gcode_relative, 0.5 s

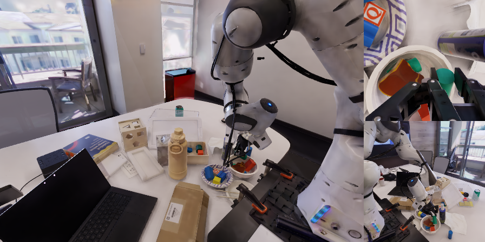R 379 -155 113, 36 -21 -91, 52 -77 38, 28. Camera 44 530 667, 65 -60 -48, -67 -74 1

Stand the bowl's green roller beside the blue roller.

G91 G1 X-10.2 Y-49.3 Z35.0 A16.0 B0.6 C11.5 S0.0
